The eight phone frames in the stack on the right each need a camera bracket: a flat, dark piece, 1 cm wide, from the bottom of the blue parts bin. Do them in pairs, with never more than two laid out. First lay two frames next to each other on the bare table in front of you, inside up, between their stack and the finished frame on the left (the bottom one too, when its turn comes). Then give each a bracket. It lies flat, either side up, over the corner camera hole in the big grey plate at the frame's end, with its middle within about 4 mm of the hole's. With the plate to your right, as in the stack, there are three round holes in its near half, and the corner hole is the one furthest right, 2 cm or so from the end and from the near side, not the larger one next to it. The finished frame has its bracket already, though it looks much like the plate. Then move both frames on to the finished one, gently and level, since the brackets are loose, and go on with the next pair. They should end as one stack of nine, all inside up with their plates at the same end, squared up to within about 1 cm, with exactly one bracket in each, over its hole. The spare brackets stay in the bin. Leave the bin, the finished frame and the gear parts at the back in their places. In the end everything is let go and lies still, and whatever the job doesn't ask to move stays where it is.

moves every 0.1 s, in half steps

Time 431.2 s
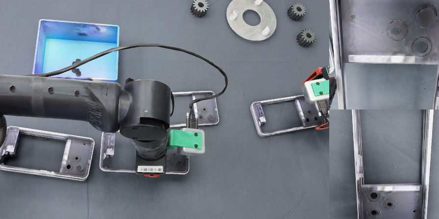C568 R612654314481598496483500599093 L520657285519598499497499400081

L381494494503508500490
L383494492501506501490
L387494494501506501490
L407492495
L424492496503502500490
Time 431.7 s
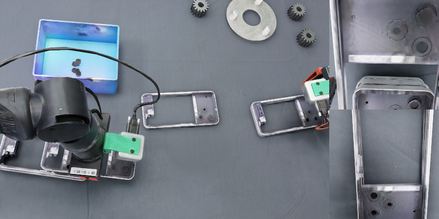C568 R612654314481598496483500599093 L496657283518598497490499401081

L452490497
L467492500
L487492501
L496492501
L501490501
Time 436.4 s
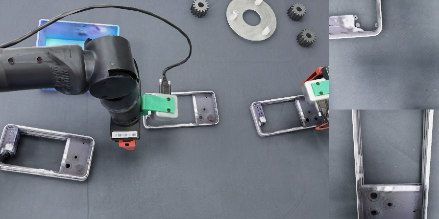C568 R612654314481598496483500599093 L512656299519598499502499400094

L630494555503494500500
L630498552503494500500
L627502552501494499500
L604518541501496499500
L582532531501496499500
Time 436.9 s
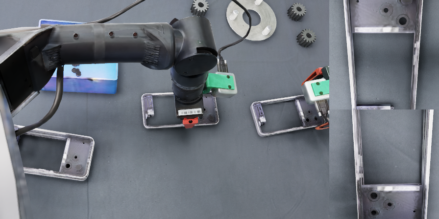C568 R612654314481598496483500599093 L539657312519598501509500400094

L545536514
L521534503
L506518500
L500506503
hold
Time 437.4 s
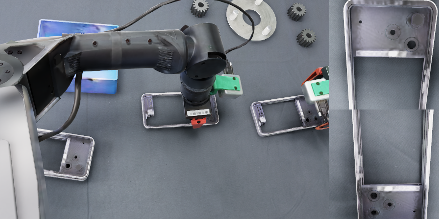C568 R612654314481598496483500599093 L545663314518598501511499401094

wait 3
L497512500
L494524500
L493536495
L495542494
L496532496
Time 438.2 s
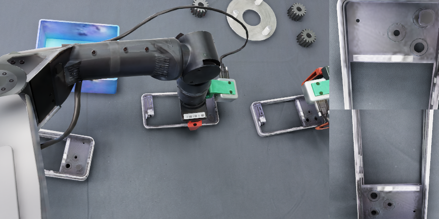C568 R612654314481598496483500599093 L544669314519598502510500401094

L497522494
L500510497
L500506497
L500502497500500500474
L501502499500500500474
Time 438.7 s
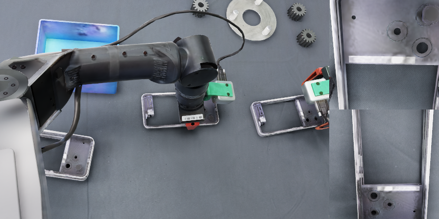C568 R612654314481598496483500599093 L544671314518598502510500401082

L500502497500500500485
L500502497500500500489
L500502497500498500489
L500502497500500500489
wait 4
R494510500 L499490499
R487522498500498500500 L499478499
R476546494499496501500 L500452500
R467564490499494501500 L500428506
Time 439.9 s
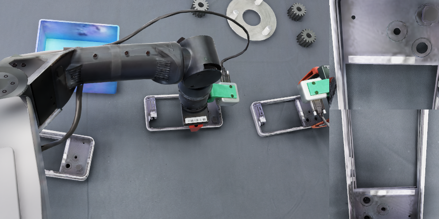C568 R611657316481598498483499599093 L545669312519598501510499401081

R471566486497494500500 L487414506
R481556485 L472414501504502502490
R491538490 L440440481501506501490
R495528491 L417460470501508501490
R495516494 L396482459501508501490
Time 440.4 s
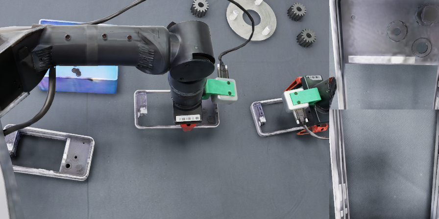C568 R608667315482598497482500598093 L536654307520598501505500400081

R496508496 L391492456501508501490
R496504496499500501474 L391494450501508501490
R497504497499500501474 L392498449499508501490
R497504497500500500485 L392498446499508501490
R497504497500498500489 L392498449499506501490
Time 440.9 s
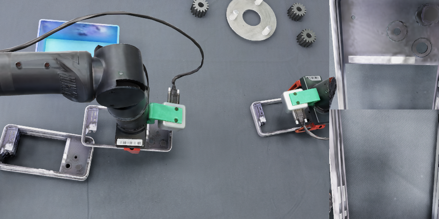C568 R608668315482598497482500598080 L512654295519598499495500400081

R497504497499498501489 L395498449500506500490
R497504497499500501489 L399498451500506500490
R497504497 L416496457
R497504497 L431496465500502500490
R497504497 L455496476
